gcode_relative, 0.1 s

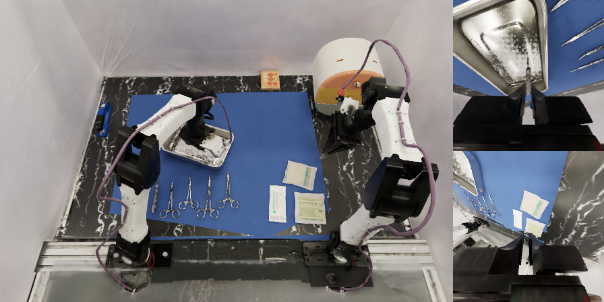R 283 -287 171, 15 42 -89, 1 -91 -42, 13. L 367 157 83, -3 3 -100, -83 56 4, 9. Camera -174 15 944, 50 2 -86, 0 -100 -2

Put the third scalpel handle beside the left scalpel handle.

T1 G91 G1 X0.0 Y0.0 Z0.0 A0.0 B0.0 C0.0 S11.5
T2 G91 G1 X-10.7 Y9.1 Z-0.7 A0.4 B0.3 C7.3 S0.0
